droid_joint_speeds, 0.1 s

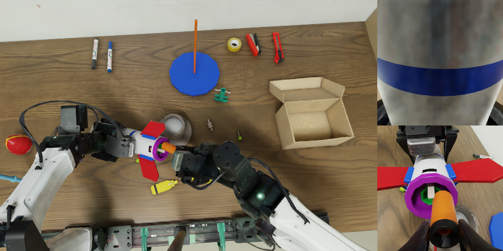R joints 43 51 28 -4 -12 -39, 211 -9 195, 49 75 -46, 85 -27 46, 23. L joints -2 81 44 -30 27 101, 295 175 89, 33 -44 -84, -88 19 -44, 69. Camera 54 -25 835, 34 -2 -94, -7 -100 0

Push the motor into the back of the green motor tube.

[-0.23, -0.26, -0.25, 0.09, -0.11, -0.10, 1.00, 0.01, 0.00, 0.00, 0.00, 0.01, 0.00, 0.71]
